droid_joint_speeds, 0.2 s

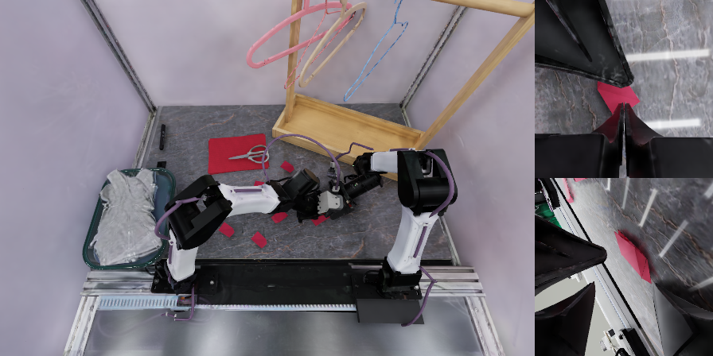R joints 4 120 65 -58 -53 -27, 229 -160 34, -30 78 -55, 18 -52 -84, 57. L joints -56 113 68 -5 25 26, 214 -110 42, -2 -72 -70, -100 2 1, 0. Camera -99 27 857, 49 4 -87, 3 -100 -3

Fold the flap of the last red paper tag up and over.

[0.01, -0.02, -0.02, 0.02, 0.00, 0.04, 0.47, 0.00, 0.01, -0.01, 0.02, 0.00, 0.00, 1.00]
